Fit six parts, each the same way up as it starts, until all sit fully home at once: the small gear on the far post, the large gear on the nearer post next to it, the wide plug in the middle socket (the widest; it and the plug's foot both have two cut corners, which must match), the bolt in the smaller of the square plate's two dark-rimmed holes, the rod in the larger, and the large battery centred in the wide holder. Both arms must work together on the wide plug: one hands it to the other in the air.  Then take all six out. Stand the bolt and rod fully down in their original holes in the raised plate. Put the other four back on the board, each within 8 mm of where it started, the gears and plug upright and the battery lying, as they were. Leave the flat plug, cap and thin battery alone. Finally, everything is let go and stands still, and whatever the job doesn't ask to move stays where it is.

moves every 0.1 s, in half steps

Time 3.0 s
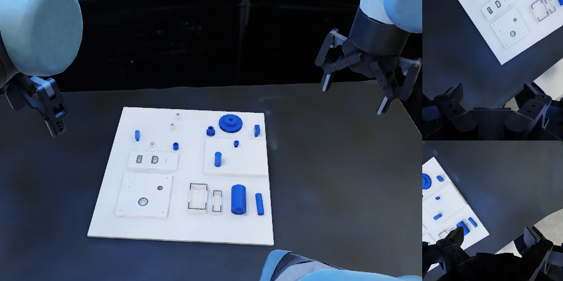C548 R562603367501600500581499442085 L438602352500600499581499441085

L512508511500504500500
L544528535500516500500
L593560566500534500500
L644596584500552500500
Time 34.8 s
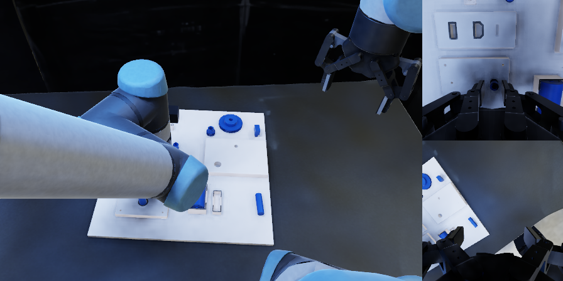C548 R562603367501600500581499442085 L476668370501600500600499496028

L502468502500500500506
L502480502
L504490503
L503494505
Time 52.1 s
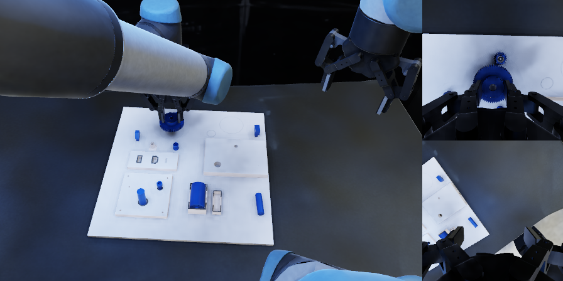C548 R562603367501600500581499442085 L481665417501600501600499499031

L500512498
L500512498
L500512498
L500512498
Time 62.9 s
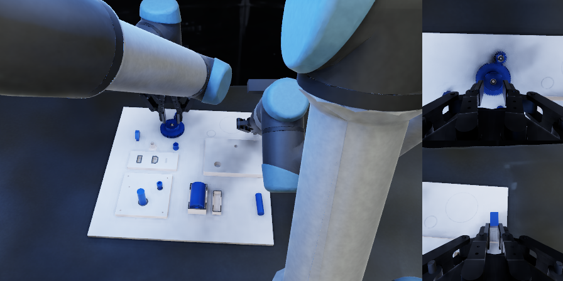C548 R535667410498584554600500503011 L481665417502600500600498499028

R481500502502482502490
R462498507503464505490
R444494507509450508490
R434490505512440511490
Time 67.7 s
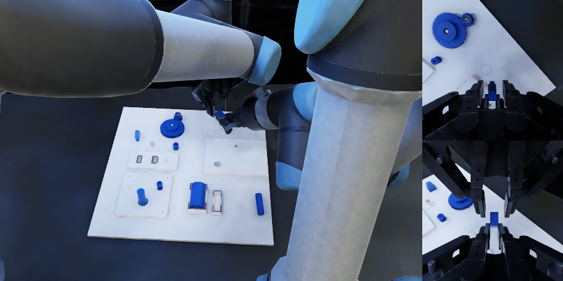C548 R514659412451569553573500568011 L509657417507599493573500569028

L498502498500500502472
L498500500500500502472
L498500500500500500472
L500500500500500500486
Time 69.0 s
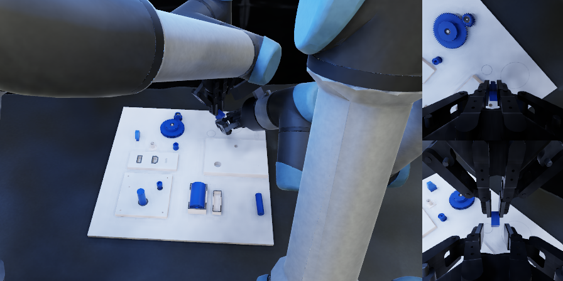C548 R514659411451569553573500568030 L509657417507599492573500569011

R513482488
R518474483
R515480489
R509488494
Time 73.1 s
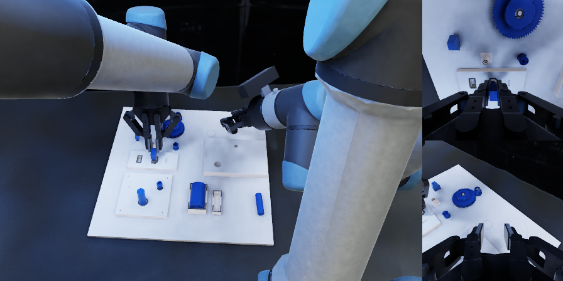C548 R516655408451569553573500568030 L472666394500595469600499496011

L500506498
L500506500
L500506500
hold
hold
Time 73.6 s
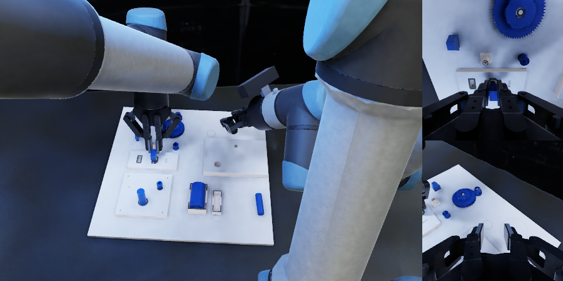C548 R516655408451569553573500568030 L472667394500595469600499496011

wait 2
L500504500
L500504500
L500504500
L500504500
L500504500
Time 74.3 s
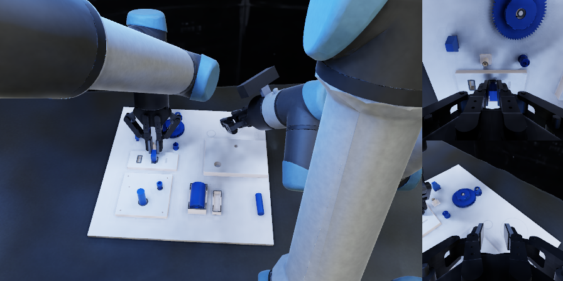C548 R516655408451569553573500568030 L472668394500595469600499496011

L500504500
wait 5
L500506498
L500510498
L500510500
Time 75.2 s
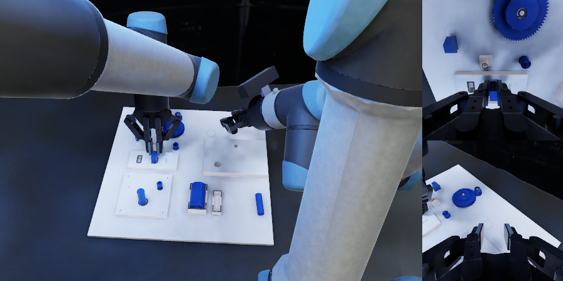C548 R516655408451569553573500568030 L472669394500595469600499496011

L500506500
L500502500500500500514
L500500500500500500514
L500498500500500500514
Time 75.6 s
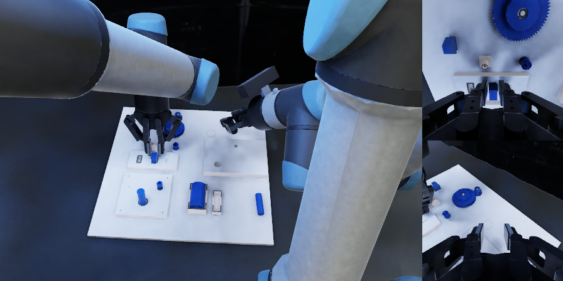C548 R516655408451569553573500568030 L472670394500595469600499496021

L500496500500502500507
L499492496513500498500
L500486492525500499500
L500480490535500499500
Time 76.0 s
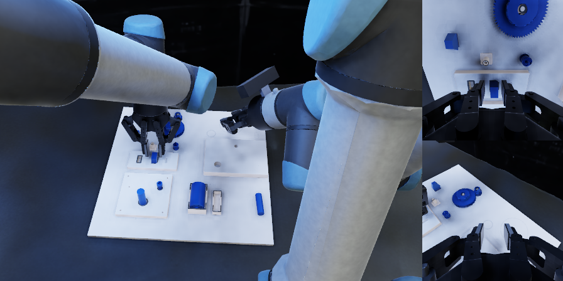C548 R516655408451569553573500568030 L472669393500597477600499496025

L502478490535500501500
L502480490535500499500
L502480490533500498500
L501484494522500500500
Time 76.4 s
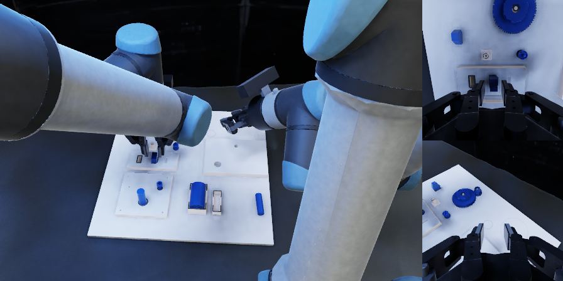C548 R516655408451569553573500568030 L472666391500600498600500496025

L502490498510500500500
L502494502
L502496502
L500496500
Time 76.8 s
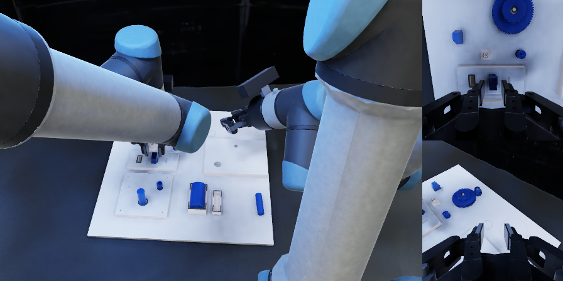C548 R516655408451569553573500568030 L472666391500600500600500496025

L500496500
hold
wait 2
R513496509502504500500
R551488531505512503500
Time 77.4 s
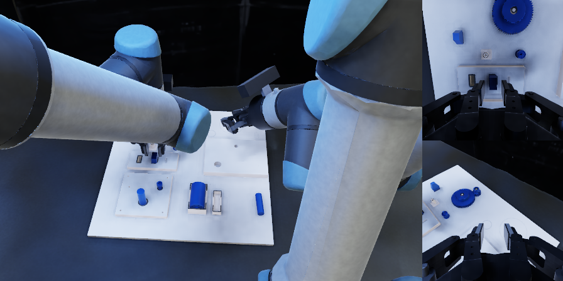C548 R518655409451569554574499567030 L472666391500600500600500496025

R609476559509522506500
R668464579515534507500
R716454582519542506500
R751448573524548505500
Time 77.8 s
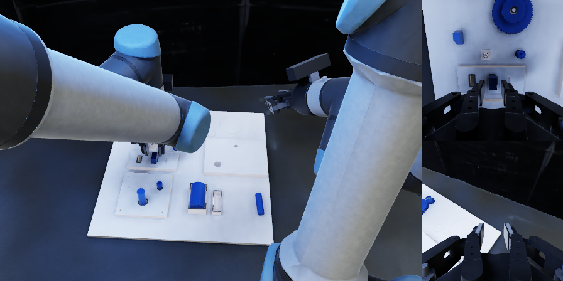C548 R549648422463561570587497549030 L472665391500600500600500496025

R773446551524548503500
R775448525524548501500
R760452497523544498500
R724460480519538498500
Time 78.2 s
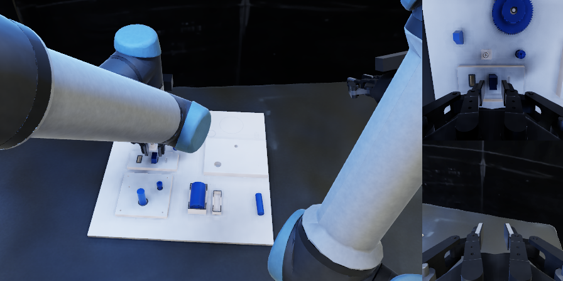C548 R598638426486549586597492521030 L472665391500600500600500496025

R677468472515530497500
R611480477509518498500
R549492489504508499500
R513500498
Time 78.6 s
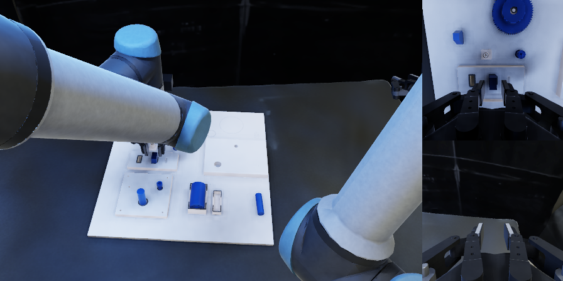C548 R616635422496544590599490510030 L472665391500600500600500496025

hold
hold
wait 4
L500512502
L500532502
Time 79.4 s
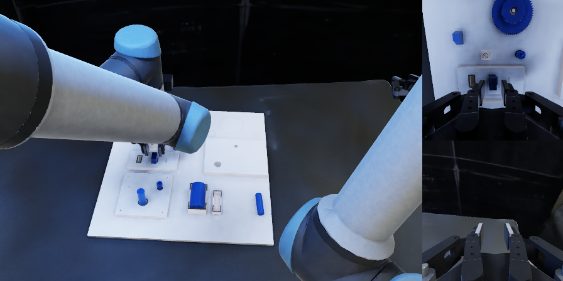C548 R617635422496544590599490509030 L472666391501600501600499496025

L500542500
L498528498
L498512498
L498504500
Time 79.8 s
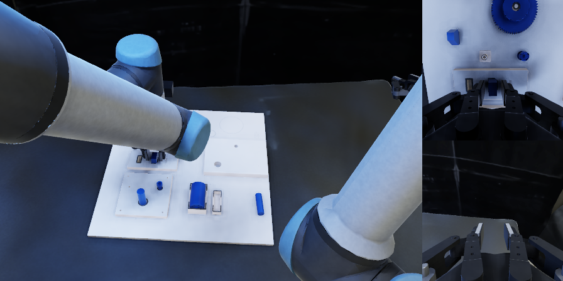C548 R617635422496544590599490509030 L472670391501600501600499496025

L498504500
L498504500
L500504500
hold
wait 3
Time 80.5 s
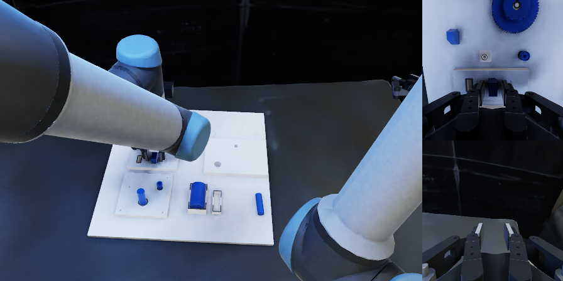C548 R617635422496544590599490510030 L472671391500600500600500496025

L500500500500500500475
L500498500500500500475
L500498500500500500475
L500498500500500500489
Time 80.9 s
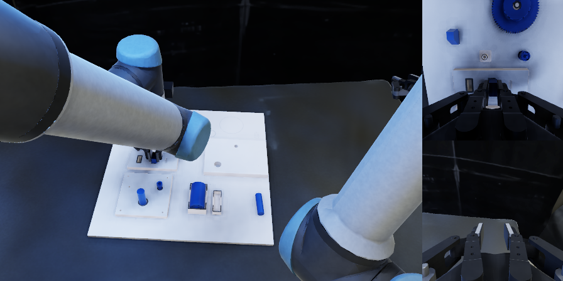C548 R617635422496544590599490510030 L472671391500600500600500496011

L502498502500500500489
L502496502500500500489
L502484502
L500474500
L500464500
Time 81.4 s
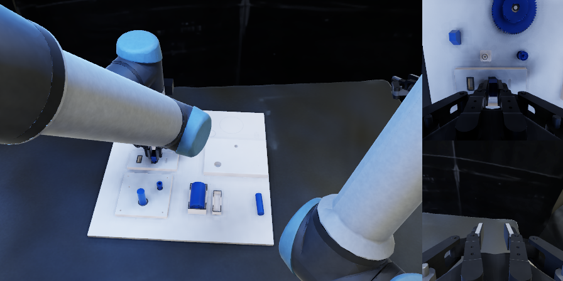C548 R617635422496544590599490510030 L472668391500600500600500496011

L500464500
L502464502
L502474502
L502484502
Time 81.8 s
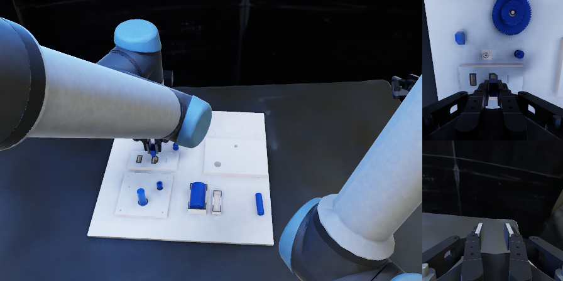C548 R617635422496544590599490510030 L472663391500600500600500496011

L502494502
L502496502
L502496502
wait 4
L515498509
L556498536500498500490
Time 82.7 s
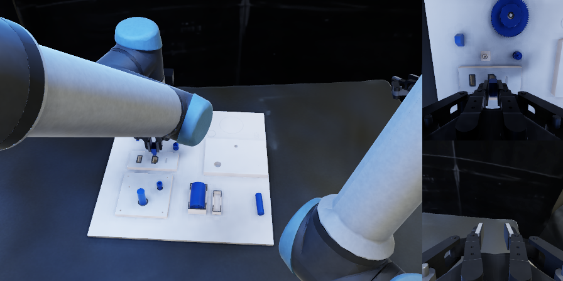C548 R617635422496544590599490510030 L474662392500600500600500496011

L615502566500496500490
L672508588500494500490
L707518589500494500490
L721526577498494502490
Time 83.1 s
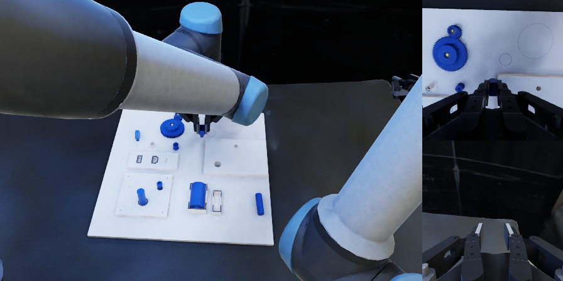C548 R617635422496544590599490510030 L505663408501600501600499500011

L713532555498494502490
L677532534
L615526515500496500490
L550518504
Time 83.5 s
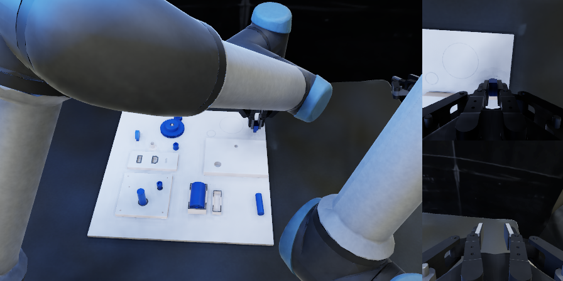C548 R617635422496544590599490510030 L534667414501600501600499502011

L513512498
L500510498
L500510498
L499508496
L499508496
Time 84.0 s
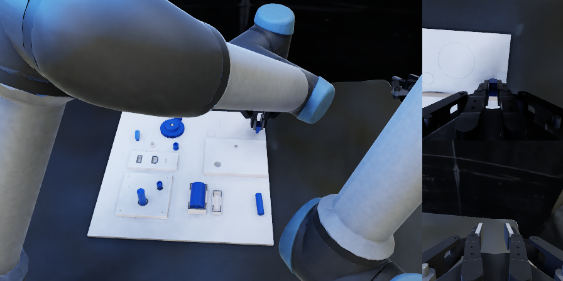C548 R617635422496544590599490510030 L535667414501600501600499503011

L498506498
L500504498
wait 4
L498508500
L498512500
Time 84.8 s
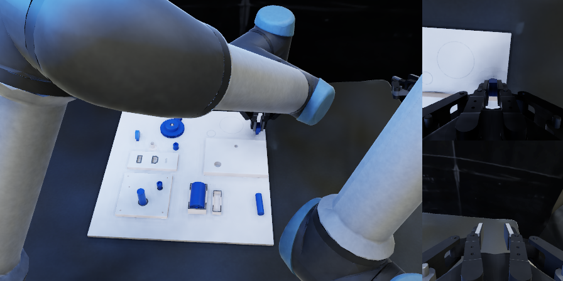C548 R617635422496544590599490510030 L535668414501600501600499503011

L496514499
L498510500
L498508500
L498504500500500500514
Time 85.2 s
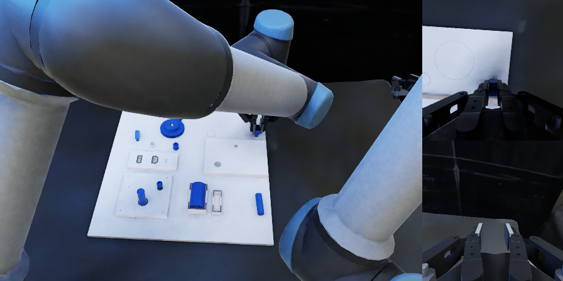C548 R617635422496544590599490510030 L535670414501600501600499503011

L498500500500500500514
L500498500500500500514
L500496502500500500507
L500484502
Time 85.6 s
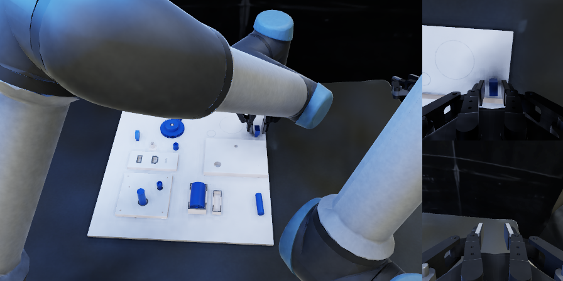C548 R617635422496544590599490510030 L535670414500600500600500503025

L500472502
L502466502
L502472502500500500523
L502478502500500500523
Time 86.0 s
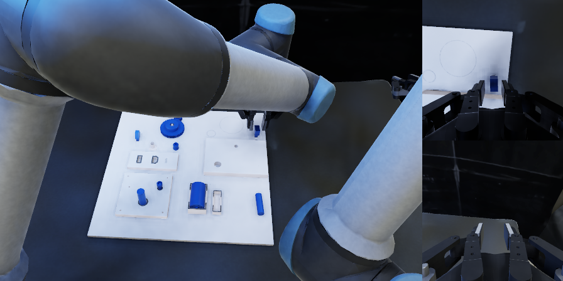C548 R617635422496544590599490510030 L534667413500600500600500503031

L502484502500500498523
L504486503502500498511
L502488502
L502490502
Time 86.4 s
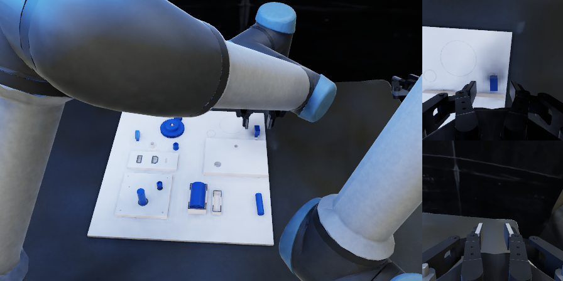C548 R617635422496544590599490510030 L534666414500600500600500503048

L502490502
L502490502
L502492502
L500496502
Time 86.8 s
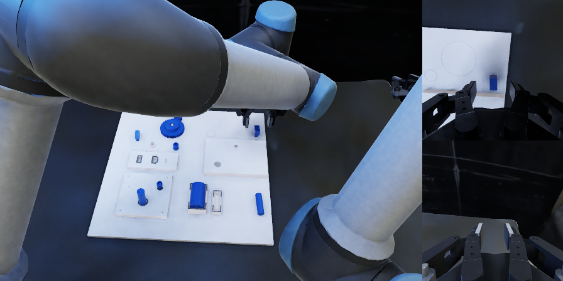C548 R617635422496544590599490510030 L535665414500600500600500503048

hold
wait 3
L468500508
L387504524500504500500
L289508533500508500500
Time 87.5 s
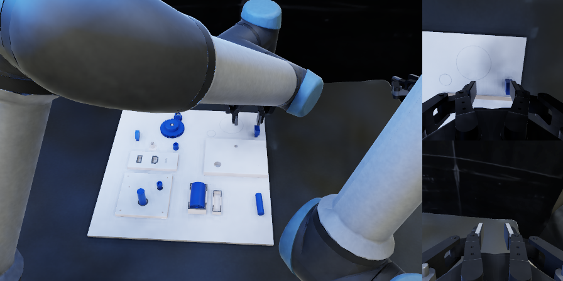C548 R617635422496544590599490510030 L522665416500600500600500501048

L232510526500510500500
L242510505500510500500
L318508492498506500500
L412506490
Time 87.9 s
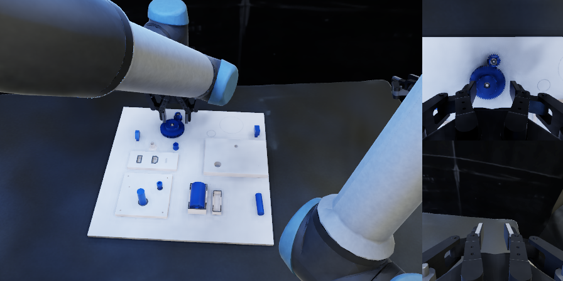C548 R617635422496544590599490510030 L482667418500600500600500496048

L478502496
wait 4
L500510498
L500524498
L500530500
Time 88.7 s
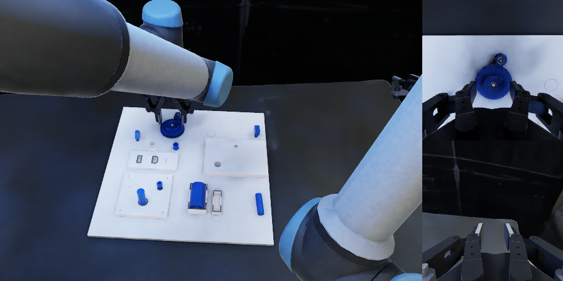C548 R617635422496544590599490510030 L481669418501600500600499496048

L500522498
L500512498
L500508498
L500506498
L500506498
L500506498
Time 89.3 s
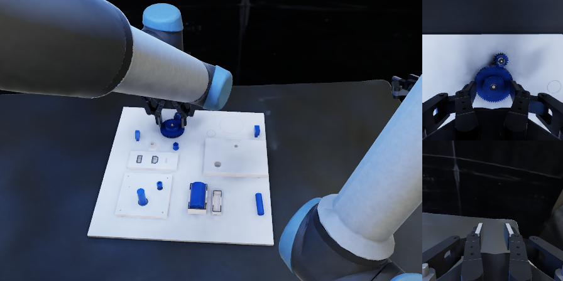C548 R617635422496544590599490510030 L480670418501600500600499496048

L502504500
hold
hold
hold
hold
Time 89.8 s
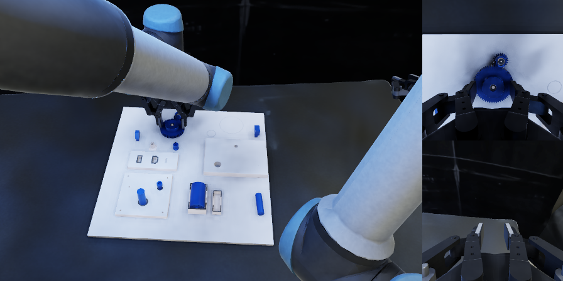C548 R617635422496544590599490510030 L481671417500600500600500496048

L500500500500500500460
L500498502500500500460
L500498502500500500460
L500498500500500500467
